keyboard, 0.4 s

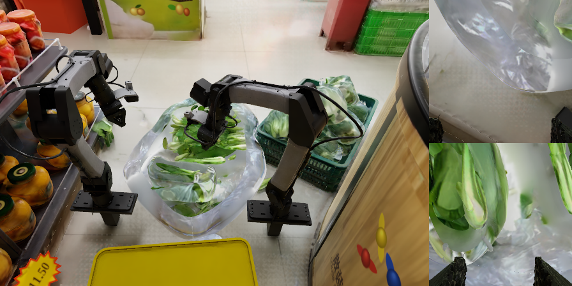R -13 639 698, -21 97 11, 45 -1 89, 45. L -338 604 784, 19 98 11, 53 -1 -85, 66. Camera 917, 1 67 74, 100 -1 0

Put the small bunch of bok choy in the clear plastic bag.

R> d34 r12 w31 e4 j1 L> x1
